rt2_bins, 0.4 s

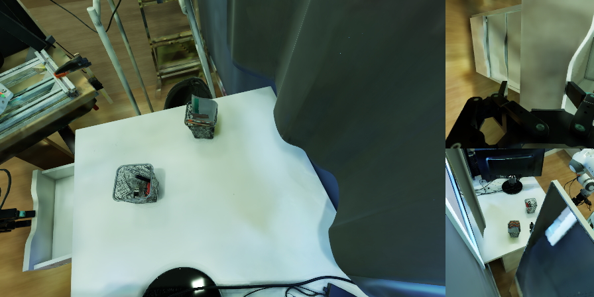R 297 -118 -101, 31 66 -69, 29 63 72, 88. Camera 801 272 628, -32 31 -89, 69 73 1

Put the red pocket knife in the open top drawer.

0 130 133 157 112 136 128 0
